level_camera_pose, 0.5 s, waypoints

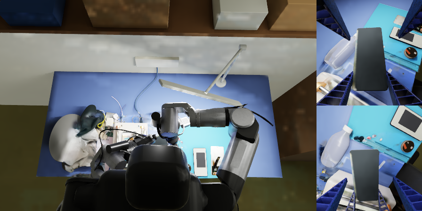R 55 1163 219, 8 100 -3, 45 -6 -89, 94. L -10 1200 197, 67 66 33, 45 -1 -89, 65. Camera 1340, 0 95 32, 100 0 0
R514791305508600497545494411094 L498800299567566533545499411065

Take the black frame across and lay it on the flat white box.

L489796294567566533545499411023
